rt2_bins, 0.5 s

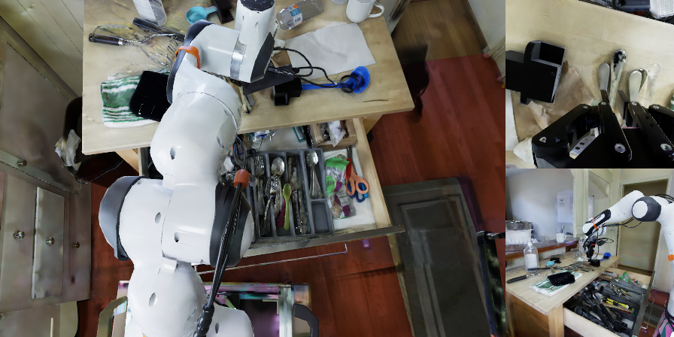R 658 -109 82, 6 4 -100, -36 93 2, 18. Camera 123 -124 933, 31 0 -95, 2 -100 0

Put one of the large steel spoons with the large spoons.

0 160 164 124 127 134 135 203
